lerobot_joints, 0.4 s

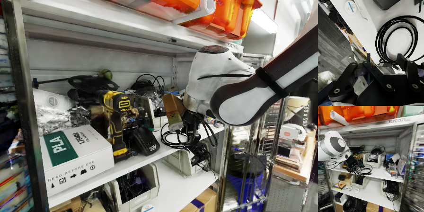R joints -15 1 26 -130 -34 152 146, 610 95 45, 44 -15 -89, 85 -26 46, 62. Camera 167 443 286, 87 -45 -21, -45 -89 3
{"j1.pos": -14.9, "j2.pos": 1.5, "j3.pos": 26.0, "j4.pos": -129.6, "j5.pos": -34.2, "j6.pos": 151.7, "j7.pos": 145.6, "grip.pos": 70}

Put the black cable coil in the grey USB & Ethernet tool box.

{"j1.pos": -16.1, "j2.pos": 6.4, "j3.pos": 25.2, "j4.pos": -128.6, "j5.pos": -38.0, "j6.pos": 156.5, "j7.pos": 143.9, "grip.pos": 70}
